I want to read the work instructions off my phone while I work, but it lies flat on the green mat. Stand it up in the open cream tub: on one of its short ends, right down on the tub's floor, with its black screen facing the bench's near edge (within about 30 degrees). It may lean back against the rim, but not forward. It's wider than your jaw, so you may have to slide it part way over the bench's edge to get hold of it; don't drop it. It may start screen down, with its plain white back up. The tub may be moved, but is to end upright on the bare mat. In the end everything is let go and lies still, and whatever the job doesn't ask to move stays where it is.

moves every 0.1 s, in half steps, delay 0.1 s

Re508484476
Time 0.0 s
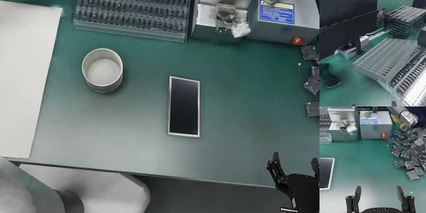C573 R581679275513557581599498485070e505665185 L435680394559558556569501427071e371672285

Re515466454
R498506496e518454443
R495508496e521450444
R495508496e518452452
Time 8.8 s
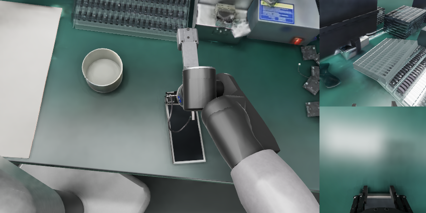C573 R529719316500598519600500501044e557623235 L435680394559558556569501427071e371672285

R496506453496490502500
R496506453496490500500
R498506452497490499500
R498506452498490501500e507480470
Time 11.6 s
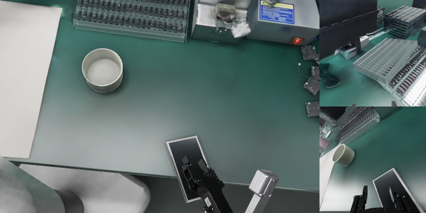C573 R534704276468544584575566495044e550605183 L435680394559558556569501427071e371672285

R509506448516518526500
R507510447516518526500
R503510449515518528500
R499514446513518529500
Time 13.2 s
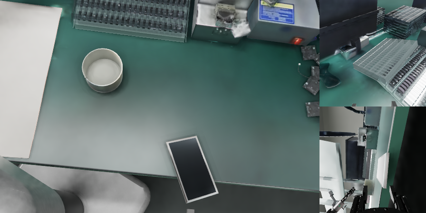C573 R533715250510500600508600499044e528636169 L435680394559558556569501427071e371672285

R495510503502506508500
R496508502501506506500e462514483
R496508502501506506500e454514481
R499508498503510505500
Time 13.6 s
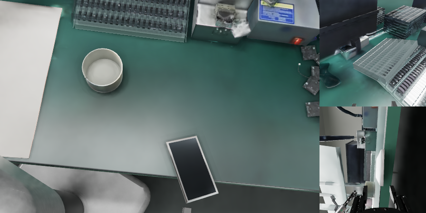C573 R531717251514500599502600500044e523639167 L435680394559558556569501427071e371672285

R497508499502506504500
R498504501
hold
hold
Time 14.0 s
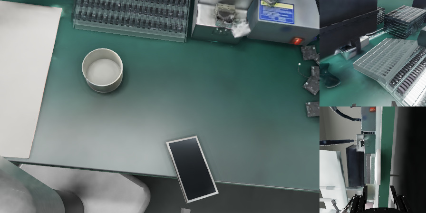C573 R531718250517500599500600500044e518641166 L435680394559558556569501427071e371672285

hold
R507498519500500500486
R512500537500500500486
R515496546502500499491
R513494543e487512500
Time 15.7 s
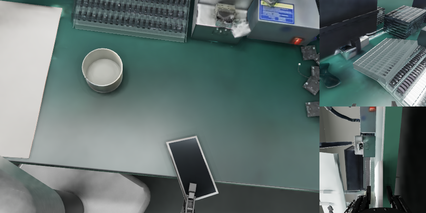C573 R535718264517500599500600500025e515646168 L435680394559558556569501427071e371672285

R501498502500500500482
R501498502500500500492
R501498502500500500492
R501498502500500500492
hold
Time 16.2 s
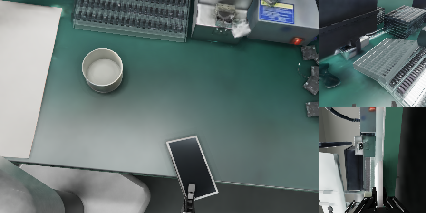C573 R535718265517500599500600500009e515645168 L435680394559558556569501427071e371672285

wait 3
R497484504501490493492
R494468505501480484492
R494462510502472477492
R491466514501470472492
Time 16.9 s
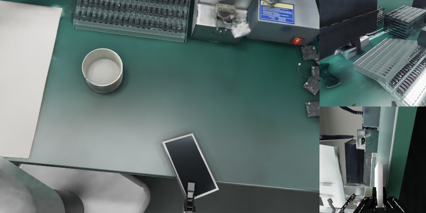C573 R534715266508499600507600500009e519643168 L435680394559558556569501427071e371672285

R490468516501470472492e530480505
R489464522502468474492e530478505
R488464524501470475492
R486468525500470473492
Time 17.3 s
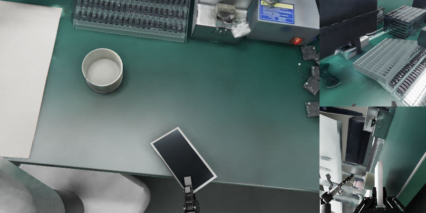C573 R531708269485500599525597504009e526638169 L435680394559558556569501427071e371672285

R482466530501468472492
R482464532501468472492
R480462535502470474492
R478464536502470474492
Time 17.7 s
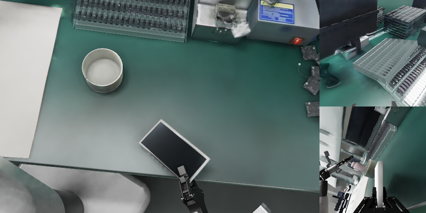C573 R526702274464505593541590512009e534632172 L435680394559558556569501427071e371672285

R475464540502470474492
R476462541502468474492
R475462542502468474492
R475464544501470472492
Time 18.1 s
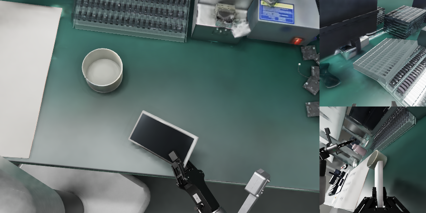C573 R521696282445513583553581523009e541628177 L435680394559558556569501427071e371672285

R472464546502470474492
R470462547502468474492e511510521
R472462550502470474492
R473458557505472475492
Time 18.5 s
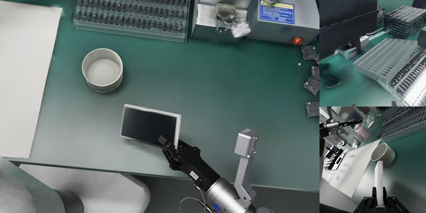C573 R515691289431526568561571535009e545627182 L435680394559558556569501427071e371672285

R470460556505470475492
R468462557505468475492
R469460559505468475492
R468460559506470477492
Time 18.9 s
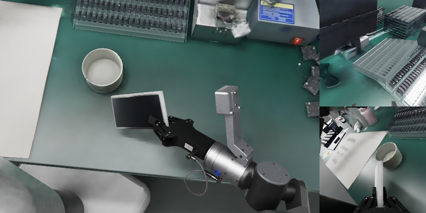C573 R509686299424540552564559549009e547634190 L435680394559558556569501427071e371672285

R466460560506470477492
R465464559505468475492
R465464559505468475492
R468466559503470476492
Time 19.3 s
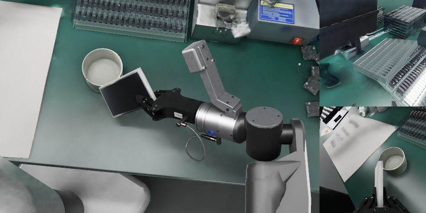C573 R502681308423554535561547564009e549640206 L435680394559558556569501427071e371672285

R467470558503468476492
R468472555503468476492
R469476554503468476492e517458611
R468478552502468474492e512444611
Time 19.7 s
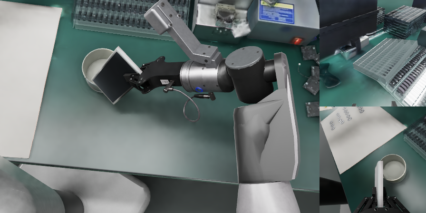C573 R496677318428567518553536577009e551640227 L435680394559558556569501427071e371672285

R474482550501468472492
R472482550502468474492
R482488532503482485492
R484490526502484486492e496448554
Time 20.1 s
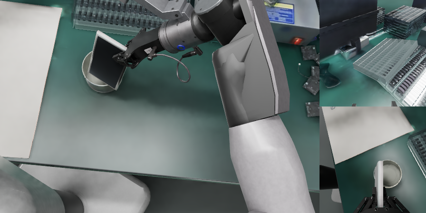C573 R490674327438578505541528587009e551630247 L435680394559558556569501427071e371672285

R486498525500480482492e491436561
R486494530502480481492
R489494526501486488492
R490498521500488491492
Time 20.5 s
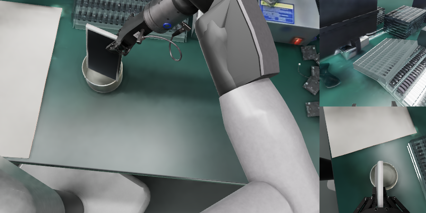C573 R487674331446584498533523591009e549621257 L435680394559558556569501427071e371672285

R492498515500492491492e489458531
R493498513501494493492
R497498513501494493492
R497500513500494496492
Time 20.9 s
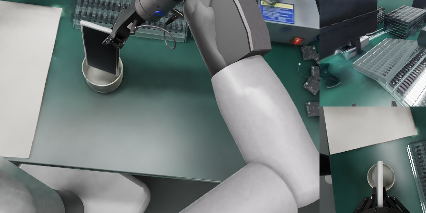C573 R485674334451587495529522593009e547615263 L435680394559558556569501427071e371672285

R495500512500494496492e490462521
R497500511500494496492e490454521
R505498509502496495492
R504498507
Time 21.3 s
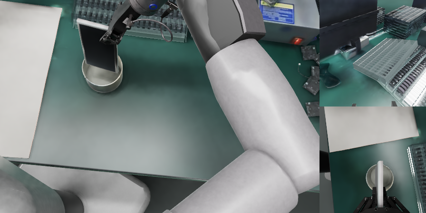C573 R484674335453588492525521594009e545610266 L435680394559558556569501427071e371672285

hold
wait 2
R504500503502502504492
R508500503502502508492
R509516500501502506492
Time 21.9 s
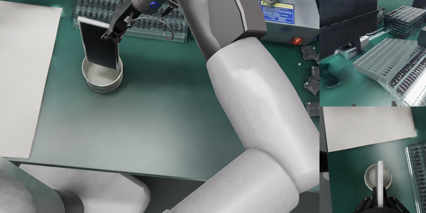C573 R485674336452588494525520595009e545609266 L435680394559558556569501427071e371672285

R504530500e502492499
R500538500e497488504
R507538501
R503536501
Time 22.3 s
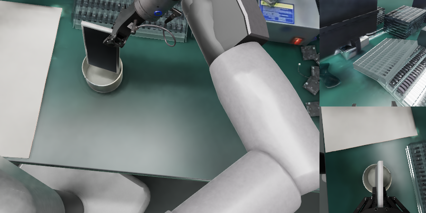C573 R486679336450587494525521595009e546609266 L435680394559558556569501427071e371672285

R499534498
R501528497
R502522499e496490506
R503518501e496484506
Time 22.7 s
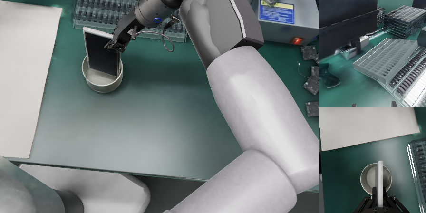C573 R485685336450586494525521594009e545611266 L435680394559558556569501427071e371672285

R504514500
R501512502
R500512500
R500512500
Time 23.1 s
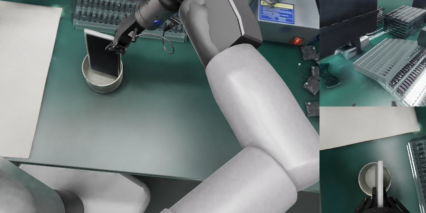C573 R486688336451587494525521595009e545610267 L435680394559558556569501427071e371672285

R500510500e497490504
R500510500e496486506
R504506500
hold
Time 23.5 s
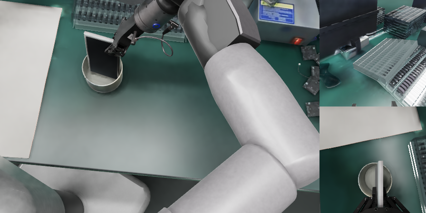C573 R485690336450587494525521594009e544609268 L435680394559558556569501427071e371672285

hold
hold
R501500502500500500532
R500500500500500500532
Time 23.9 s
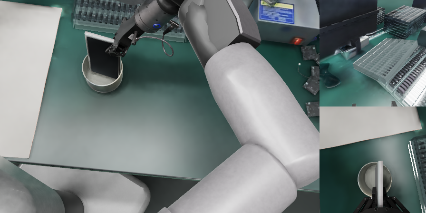C573 R486690336451587494525521594011e544609268 L435680394559558556569501427071e371672285

R500500500500500500526
R499502498500500500508
hold
hold
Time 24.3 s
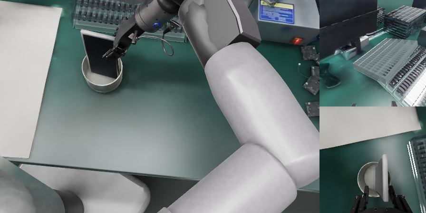C573 R486690336451587494525521595039e544608268 L435680394559558556569501427071e371672285

hold
hold
R511482503500500500526
R522462507500500500526
R531438513500500500517
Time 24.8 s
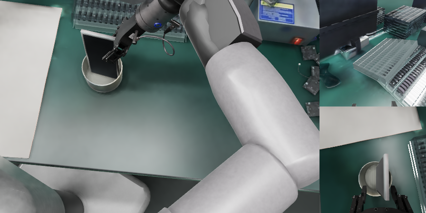C573 R487688336451587494525521594055e544607268 L435680394559558556569501427071e371672285

R535424516
R535414516
R533412512
R521444510e501460493
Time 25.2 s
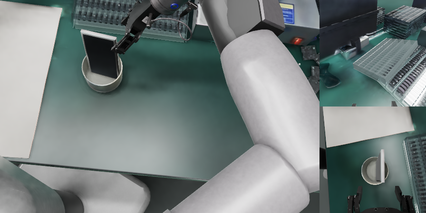C573 R493674338450586493524522594065e545601267 L435680394559558556569501427071e371672285

R508480507e499476498
R505502502
hold
hold
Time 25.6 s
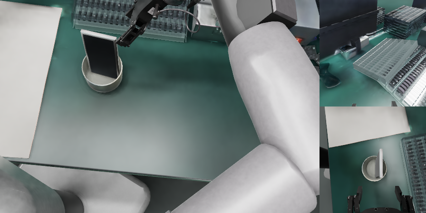C573 R495669339450587494525521594065e545597266 L435680394559558556569501427071e371672285

hold
hold
hold
hold
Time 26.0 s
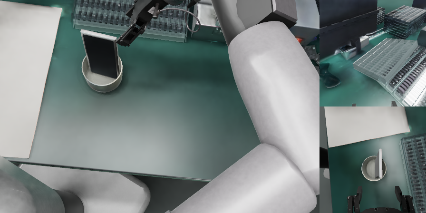C573 R495669339450587494525521594065e545596266 L435680394559558556569501427071e371672285

hold
hold
hold
hold
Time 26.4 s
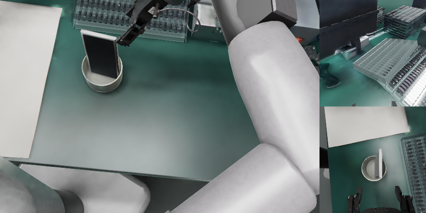C573 R495669339450587494525521594065e545596266 L435680394559558556569501427071e371672285

hold
hold
hold
hold
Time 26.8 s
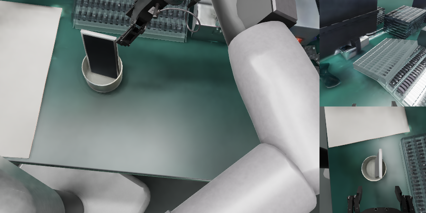C573 R495669339450587494525521594065e545596266 L435680394559558556569501427071e371672285

done
